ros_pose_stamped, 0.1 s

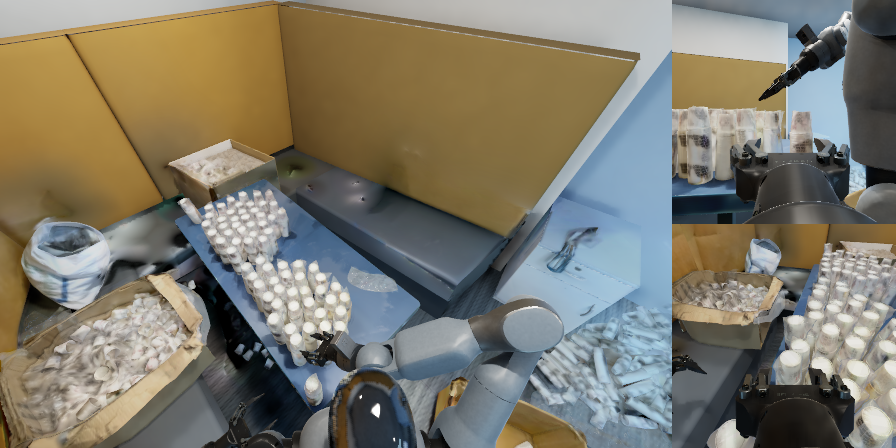R 297 146 212, 40 65 -64, 85 -53 0, 55. L 138 256 128, 61 -79 10, -79 -61 0, 82. Camera -43 57 1143, 68 -1 -73, 0 -100 0
right_pose: {position: {x: 0.2967, y: 0.1461, z: 0.2120}, orientation: {x: -0.792, y: -0.441, z: -0.369, w: 0.205}}
right_gripper: {position: 0.0551}
left_pose: {position: {x: 0.1376, y: 0.2557, z: 0.1277}, orientation: {x: 0.604, y: -0.295, z: 0.665, w: 0.326}}
left_gripper: {position: 0.0823}

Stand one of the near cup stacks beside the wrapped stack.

right_pose: {position: {x: 0.3001, y: 0.1522, z: 0.2044}, orientation: {x: -0.796, y: -0.426, z: -0.379, w: 0.202}}
right_gripper: {position: 0.0556}
left_pose: {position: {x: 0.1375, y: 0.2555, z: 0.1277}, orientation: {x: 0.604, y: -0.296, z: 0.664, w: 0.326}}
